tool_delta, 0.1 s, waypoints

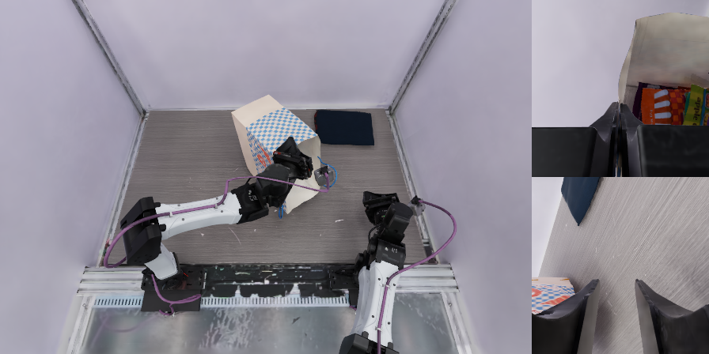R 331 838 396, 22 41 89, 47 76 -46, 35. L 63 630 475, 47 1 88, 22 97 -12, 3. Camera 972, -2 87 50, 100 2 0

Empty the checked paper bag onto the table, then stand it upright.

R529488475513470474501 L497516479498517508497
